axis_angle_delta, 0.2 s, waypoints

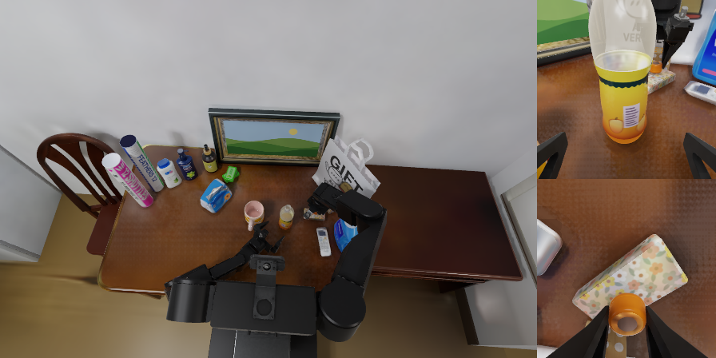R 499 -225 50, 0 0 -100, 66 75 0, 31. L 372 -23 79, 75 -64 -17, -65 -76 -1, 99. Camera -87 -4 1350, 50 2 -87, 6 -100 1

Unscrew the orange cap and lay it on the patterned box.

right position: -0.2 0.2 -1.2; rotation: -0.57 0.62 0.54 0.8; gripper: 0.0
left position: 0.0 0.0 0.0; gripper: 10.0
